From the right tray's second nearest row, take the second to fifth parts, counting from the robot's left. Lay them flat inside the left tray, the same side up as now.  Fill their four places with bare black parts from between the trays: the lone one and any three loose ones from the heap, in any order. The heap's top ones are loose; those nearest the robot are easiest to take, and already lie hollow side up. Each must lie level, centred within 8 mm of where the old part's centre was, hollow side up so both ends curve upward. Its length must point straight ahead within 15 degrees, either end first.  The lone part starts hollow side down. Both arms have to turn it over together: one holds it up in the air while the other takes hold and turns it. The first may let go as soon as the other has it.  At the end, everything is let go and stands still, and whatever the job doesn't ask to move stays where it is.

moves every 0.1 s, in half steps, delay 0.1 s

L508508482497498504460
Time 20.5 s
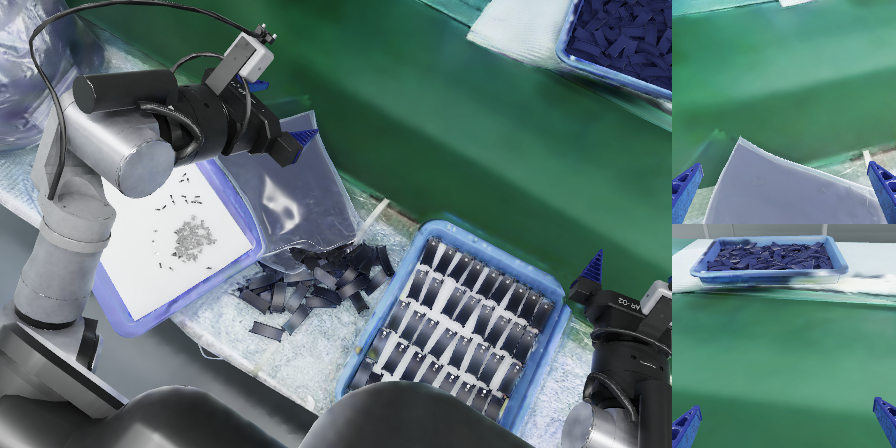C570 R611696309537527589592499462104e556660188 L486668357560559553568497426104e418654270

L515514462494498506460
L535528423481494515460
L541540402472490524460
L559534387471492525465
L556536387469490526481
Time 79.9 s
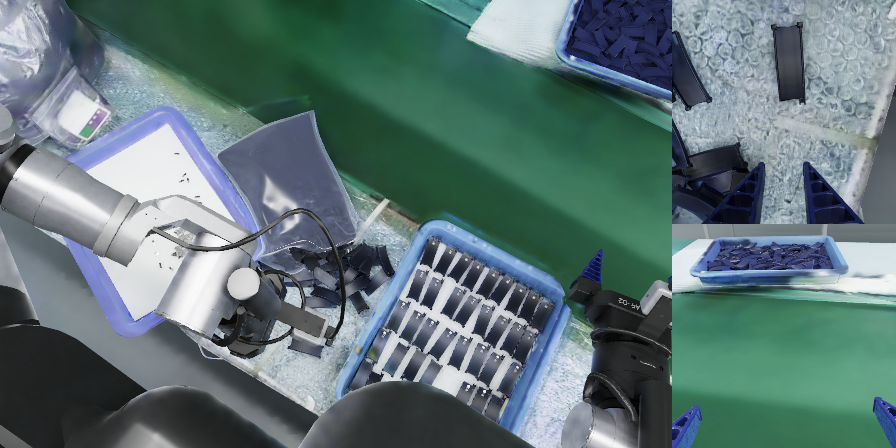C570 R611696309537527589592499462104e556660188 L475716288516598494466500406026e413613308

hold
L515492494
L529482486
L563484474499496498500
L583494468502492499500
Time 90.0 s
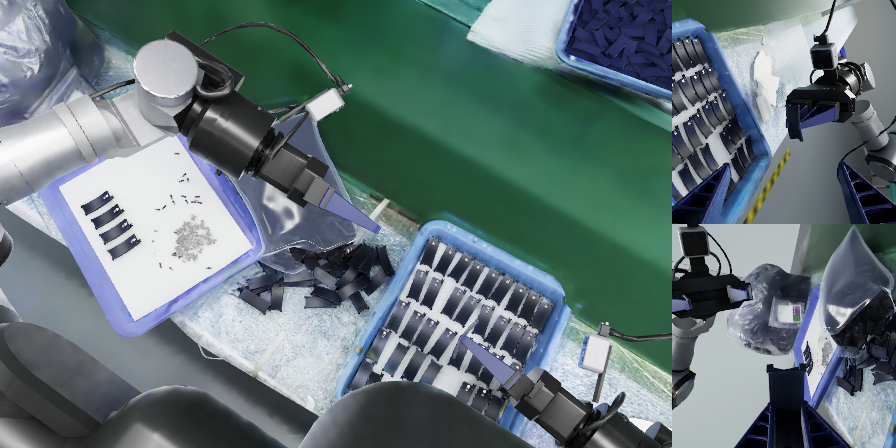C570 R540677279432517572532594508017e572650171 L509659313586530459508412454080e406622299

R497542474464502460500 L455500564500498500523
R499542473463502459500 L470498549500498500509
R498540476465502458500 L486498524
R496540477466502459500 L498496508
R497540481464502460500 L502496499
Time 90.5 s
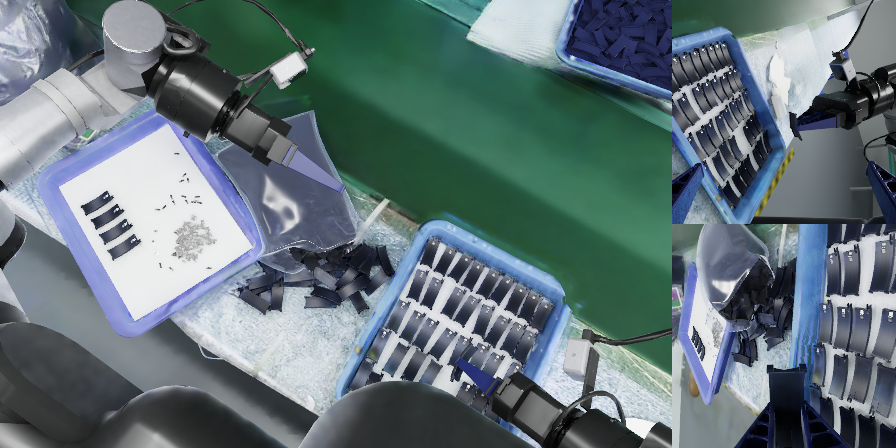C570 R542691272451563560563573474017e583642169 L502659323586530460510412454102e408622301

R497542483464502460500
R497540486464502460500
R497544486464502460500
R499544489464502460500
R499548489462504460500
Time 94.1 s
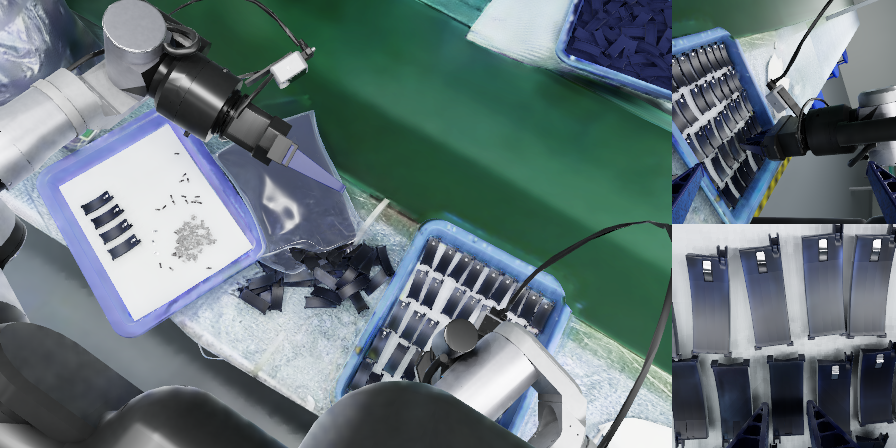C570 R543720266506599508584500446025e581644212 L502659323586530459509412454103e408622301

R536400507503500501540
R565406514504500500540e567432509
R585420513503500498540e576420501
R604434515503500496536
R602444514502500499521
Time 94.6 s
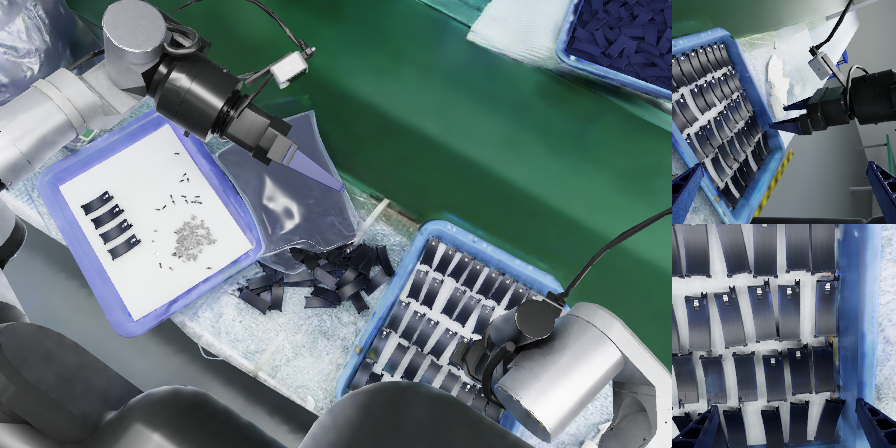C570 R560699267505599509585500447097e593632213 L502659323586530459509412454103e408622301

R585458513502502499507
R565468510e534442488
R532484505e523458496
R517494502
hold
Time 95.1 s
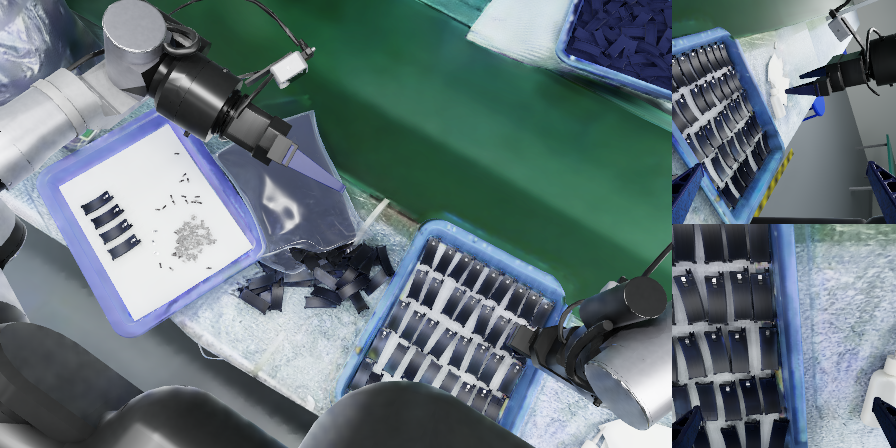C570 R573693269506599509584500446103e600622209 L502659323586530459509412454103e408622301

hold
hold
hold
hold
hold
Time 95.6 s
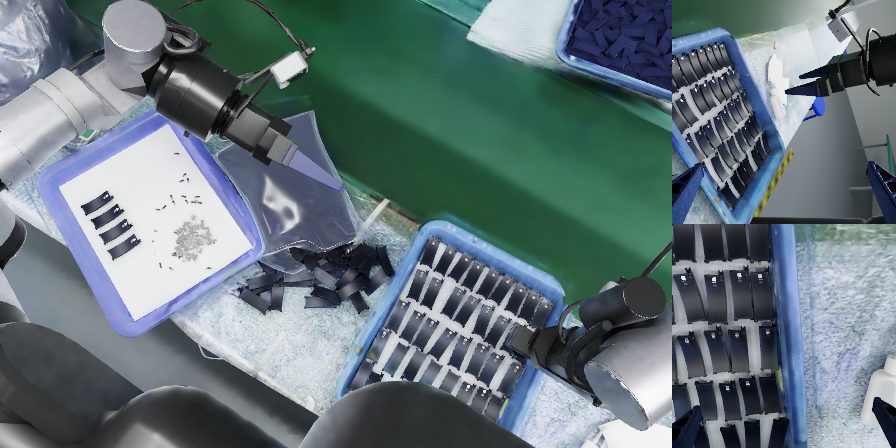C570 R573693269506599509584500446103e600622209 L502659323586530459509412454103e408622301

hold
hold
hold
hold
hold
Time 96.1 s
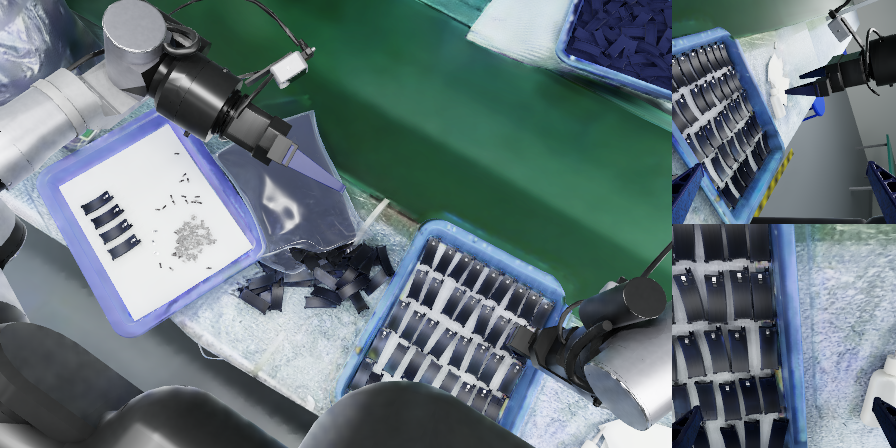C570 R573693269506599509584500446103e600622209 L502659323586530459509412454103e408622301

hold
hold
hold
hold
hold
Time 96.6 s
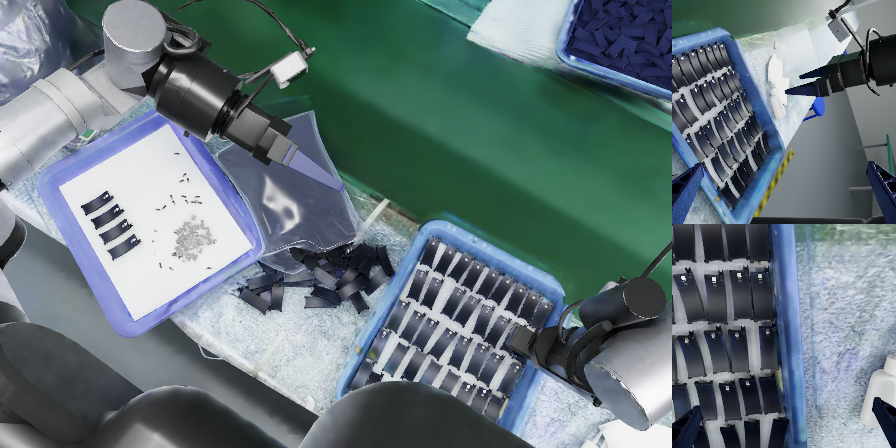C570 R573693269506599509584500446103e600622209 L502659323586530459509412454103e408622301

done
